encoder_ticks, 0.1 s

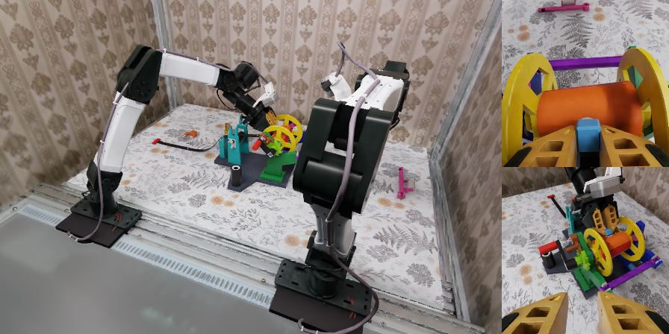R joints -9 65 62 -54 -59 -54, 267 -202 271, 41 79 -45, 89 -46 1, 21. L joints -30 122 101 -33 46 47, 402 -50 156, 1 -82 -57, -100 0 -2, 15. Camera -405 -304 598, 76 31 -58, 38 -92 0
1943,2791,2753,1435,1382,1435,21,1709,3441,3196,1674,2569,2581,15

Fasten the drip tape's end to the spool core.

1943,2791,2753,1435,1382,1435,22,1705,3445,3203,1665,2570,2583,30
